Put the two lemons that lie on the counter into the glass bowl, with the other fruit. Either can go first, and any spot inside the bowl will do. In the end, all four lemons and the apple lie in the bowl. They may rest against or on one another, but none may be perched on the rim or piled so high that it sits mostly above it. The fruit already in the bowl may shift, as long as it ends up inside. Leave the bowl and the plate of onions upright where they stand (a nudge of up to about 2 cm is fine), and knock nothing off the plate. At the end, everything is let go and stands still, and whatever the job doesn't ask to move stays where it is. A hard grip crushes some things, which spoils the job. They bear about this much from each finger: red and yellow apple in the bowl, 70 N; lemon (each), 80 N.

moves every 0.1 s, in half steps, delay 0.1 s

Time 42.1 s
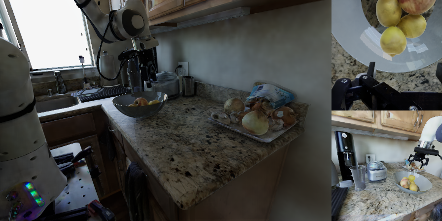C521 R483544447514598510522487597088e419424350

R501496496
hold
hold
hold
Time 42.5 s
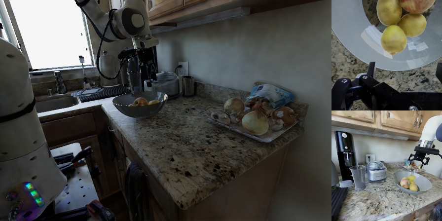C521 R483543446514598510522487597088e419424350

hold
hold
hold
hold
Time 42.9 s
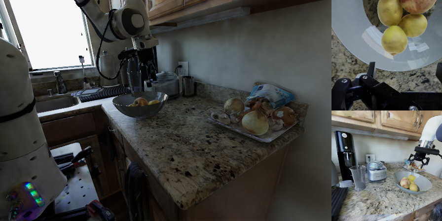C521 R483543446514599510522487597088e419424350

hold
hold
hold
hold
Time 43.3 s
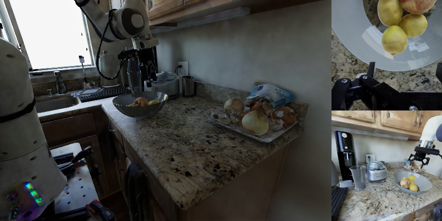C521 R483543446514599510522487597088e419424350

hold
hold
hold
hold
